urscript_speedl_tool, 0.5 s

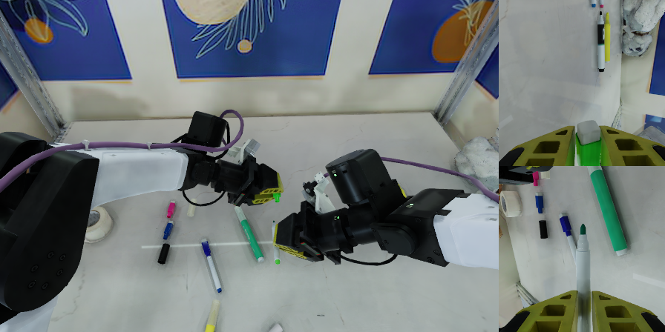R 51 466 253, -72 67 17, 67 74 -6, 8. L 55 470 372, 90 44 4, 44 -90 -5, 14. Camera 560, 0 73 68, 100 0 0

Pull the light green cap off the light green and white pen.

speedl(in_tool([-0.005, -0.003, 0.001, 0.00, -0.01, 0.00]), a=5) # right
rq_move(255) # right
speedl(in_tool([0.004, -0.003, -0.005, 0.00, 0.01, 0.00]), a=5) # left
rq_move(255) # left
